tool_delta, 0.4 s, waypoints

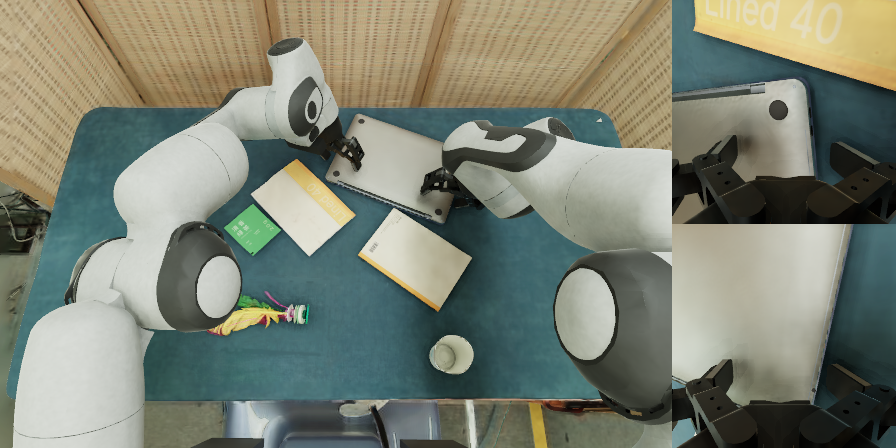R 252 837 402, -36 93 10, 90 38 -23, 85. L 21 841 498, 33 92 -19, -80 38 47, 85. Camera 851, 1 93 37, 100 -1 0

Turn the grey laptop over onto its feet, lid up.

R501494501500500500499 L499494499500500501500
